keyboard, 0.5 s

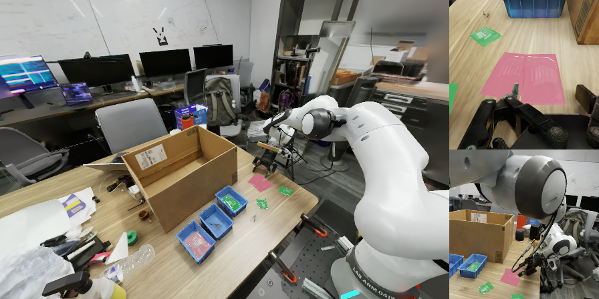R 169 719 710, -53 58 -61, -72 7 69, 76. Camera 738, -3 59 81, 100 5 0

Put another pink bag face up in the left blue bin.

-
